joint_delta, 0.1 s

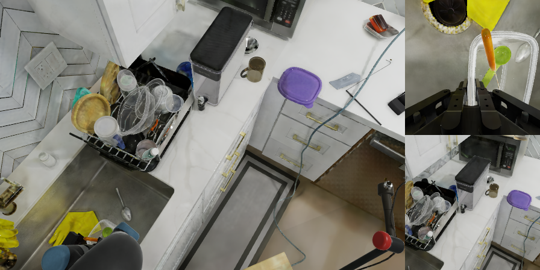R joints -147 -47 119 -160 -100 -6, 378 350 -128, 7 -16 -98, 62 -76 17, 11. Camera 162 31 1048, 42 -15 -90, -35 -94 0

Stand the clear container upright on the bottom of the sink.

R501549490462500500489
